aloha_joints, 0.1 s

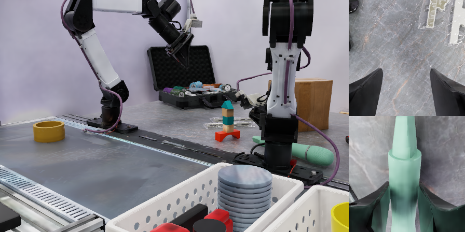R joints 26 61 29 -49 -11 -56, 131 -238 23, 4 23 -97, 99 -13 1, 33. L joints -13 62 61 -45 15 16, 269 207 207, 58 -41 -71, -58 -82 0, 60. Camera -809 -694 339, 73 64 -23, 66 -75 0
[-0.234, 1.089, 1.056, -0.785, 0.263, 0.280, 0.70, 0.450, 1.073, 0.500, -0.854, -0.188, -0.973, 0.38]

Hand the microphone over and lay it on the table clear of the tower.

[-0.236, 1.092, 1.056, -0.786, 0.262, 0.279, 0.70, 0.456, 1.074, 0.492, -0.857, -0.184, -0.956, 0.00]
